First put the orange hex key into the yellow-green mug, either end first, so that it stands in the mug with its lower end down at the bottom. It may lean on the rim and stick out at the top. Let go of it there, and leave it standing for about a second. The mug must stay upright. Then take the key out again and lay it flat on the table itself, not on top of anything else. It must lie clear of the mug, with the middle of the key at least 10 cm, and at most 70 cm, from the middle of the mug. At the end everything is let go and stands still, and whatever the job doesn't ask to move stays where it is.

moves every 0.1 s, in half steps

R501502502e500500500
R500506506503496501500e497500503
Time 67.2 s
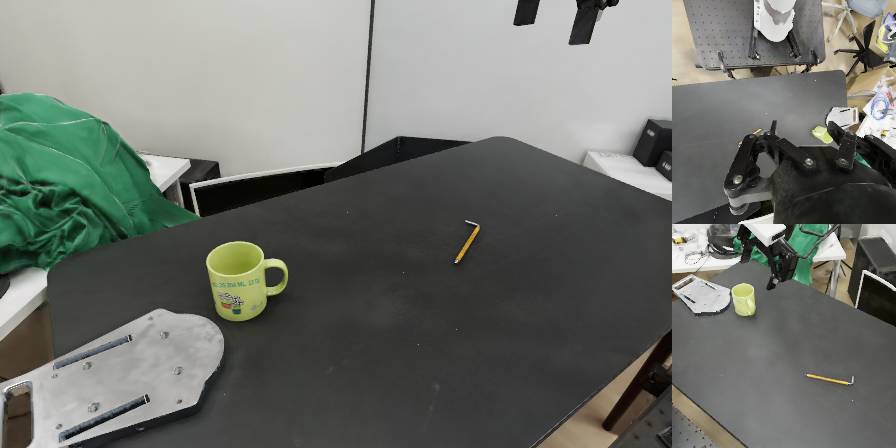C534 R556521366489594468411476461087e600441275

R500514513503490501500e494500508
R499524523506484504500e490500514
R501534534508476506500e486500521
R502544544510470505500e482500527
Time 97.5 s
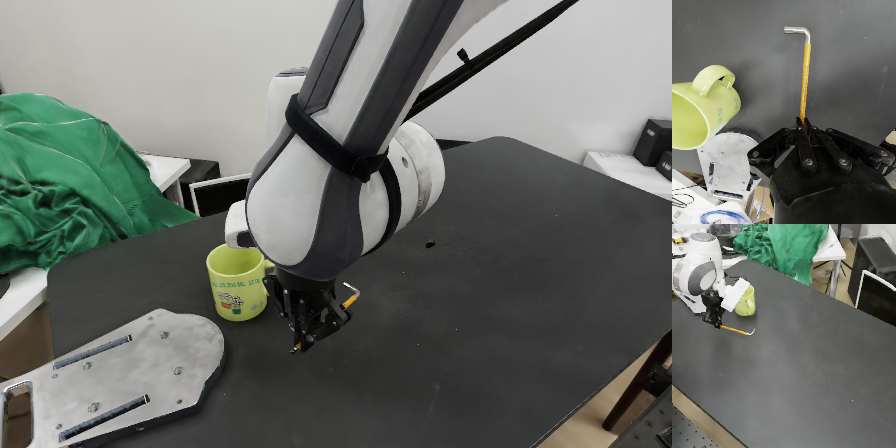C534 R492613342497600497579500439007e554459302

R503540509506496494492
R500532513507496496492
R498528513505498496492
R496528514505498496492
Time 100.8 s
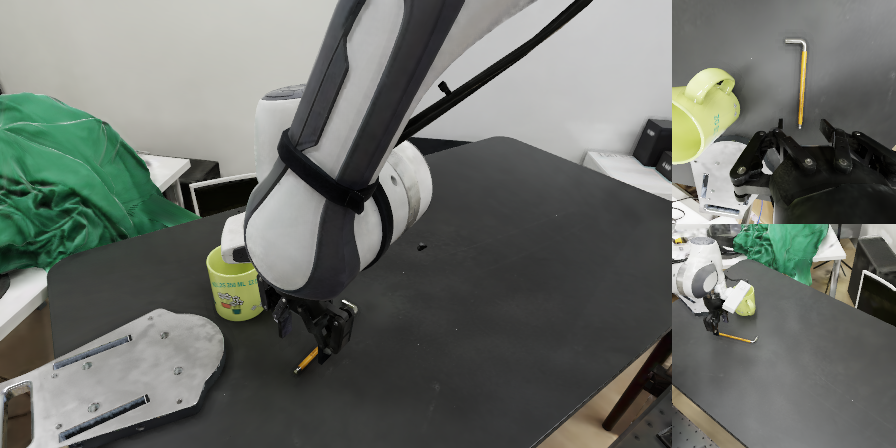C534 R492614345501600500580499440072e551460302

R527362518501500502520
R532382515501498502510
R528426503
R523464499
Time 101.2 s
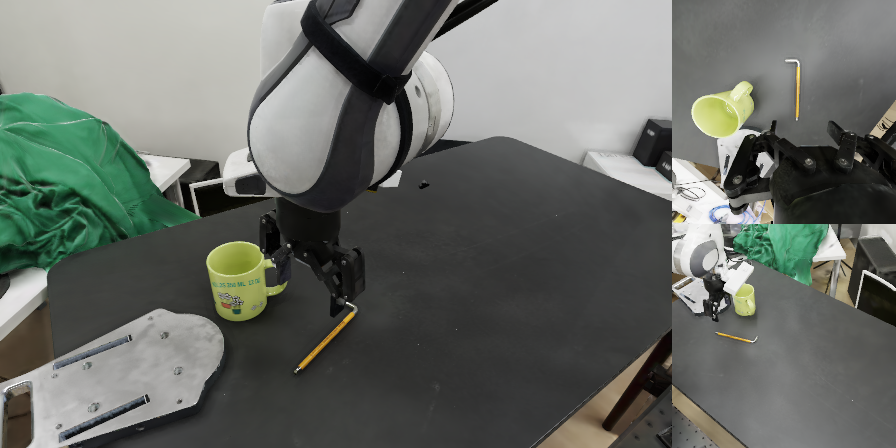C534 R494597348500600500579500439087e561452297

R517488494
R511500496
R510500499
R506498500
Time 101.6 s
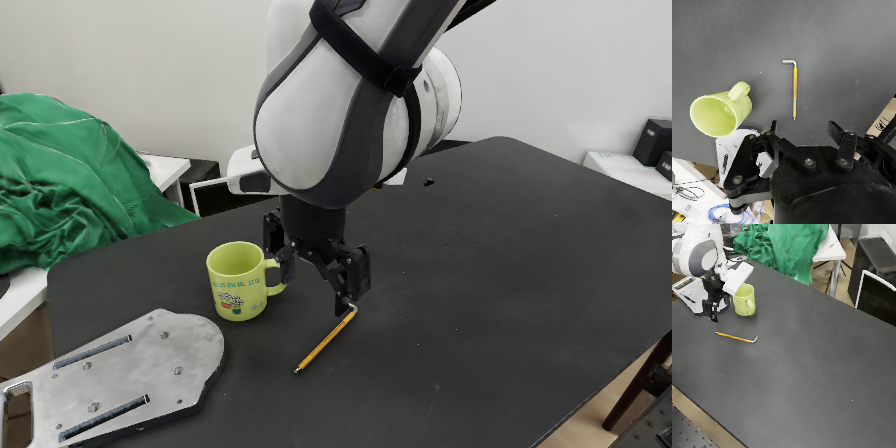C534 R495597347500600500579500439087e563451296

R504498501
R503496501
R501496502
R500496500
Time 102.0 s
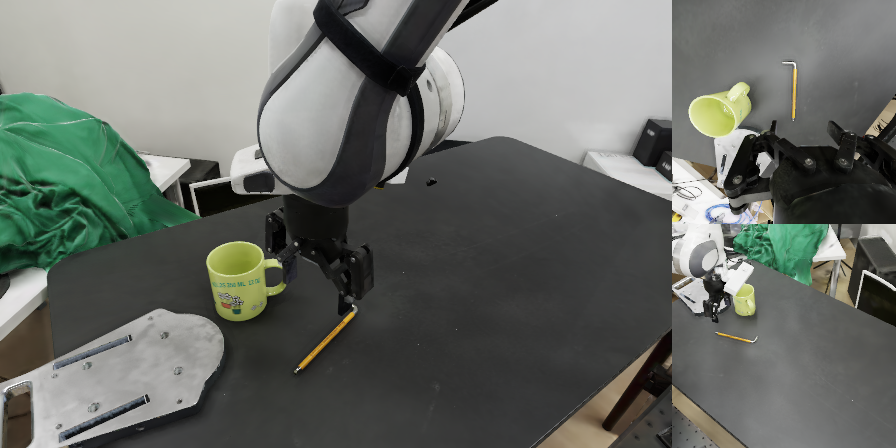C534 R496597348500600500580500440087e563451296

hold
hold
hold
hold
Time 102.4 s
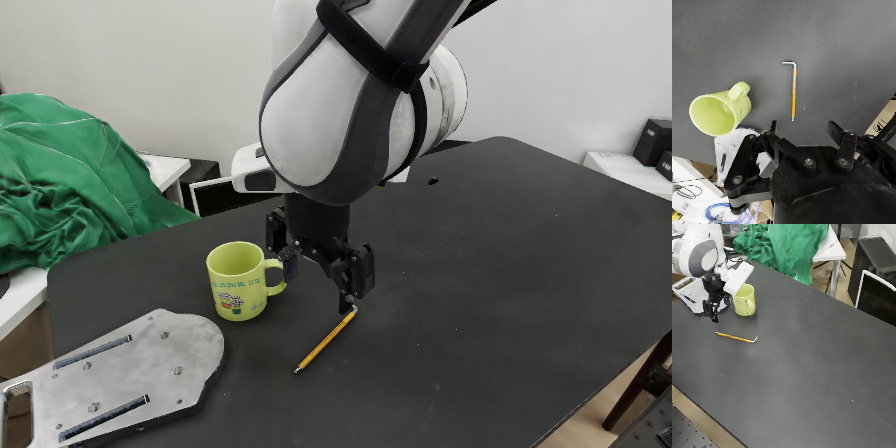C534 R496596347500600500580500440087e563451296

hold
hold
hold
hold
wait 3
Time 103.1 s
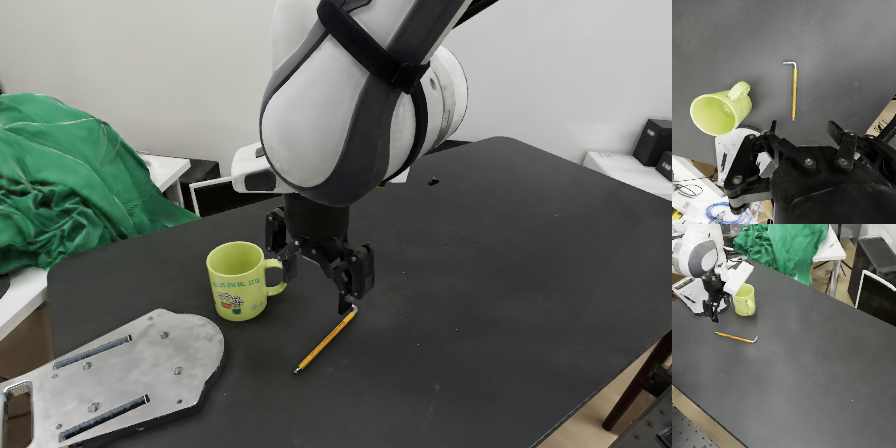C534 R496596348500600500580500440087e564451296

hold
hold
hold
hold
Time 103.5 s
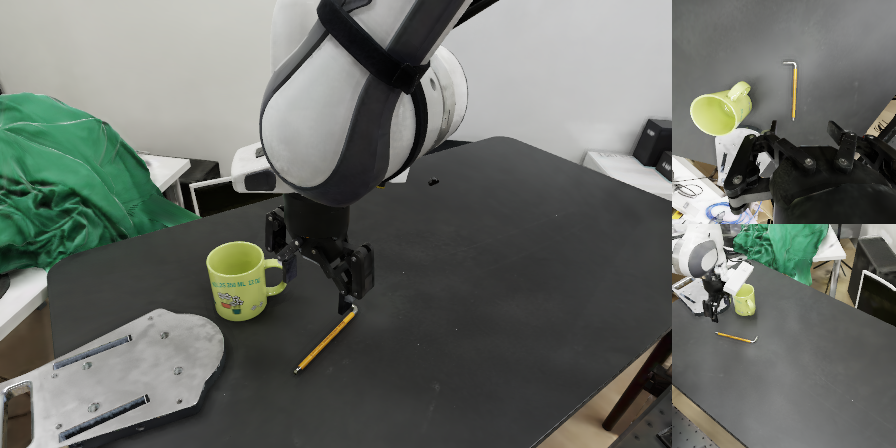C534 R496596348500600500580500440087e564451296

hold
hold
hold
hold
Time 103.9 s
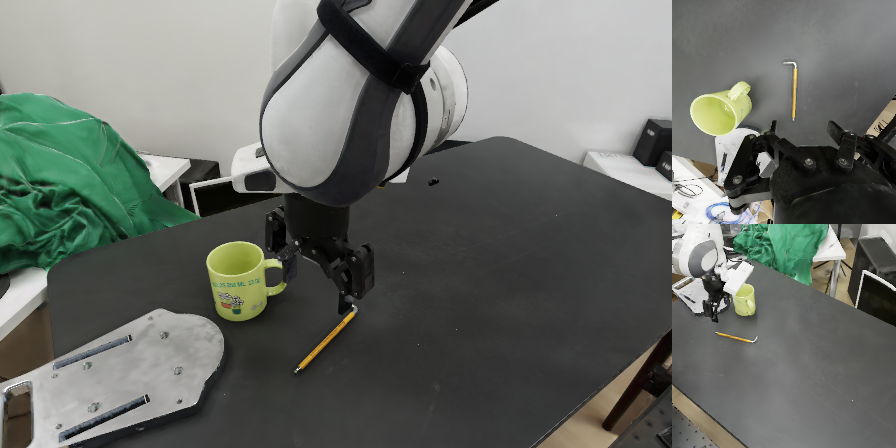C534 R496596348500600500580500440087e564451296

done
